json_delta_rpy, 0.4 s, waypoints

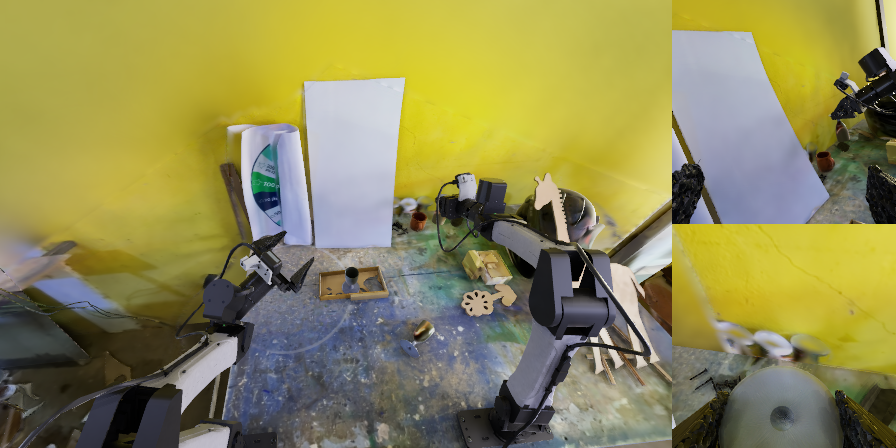R 575 -335 208, 89 17 -43, 17 -99 -3, 59. L 341 138 310, 63 -74 24, -70 -67 -26, 93. Camera -59 71 810, 68 -5 -73, -9 -100 -2

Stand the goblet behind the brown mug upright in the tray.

{"right": {"position": {"x": -38.2, "y": 32.5, "z": 42.0}, "rotation": {"roll": 6.9, "pitch": 2.6, "yaw": 0.3}, "grip": 0.56}, "left": {"position": {"x": 0.0, "y": 0.0, "z": 0.1}, "rotation": {"roll": 0.0, "pitch": -0.1, "yaw": 0.0}, "grip": 1.00}}
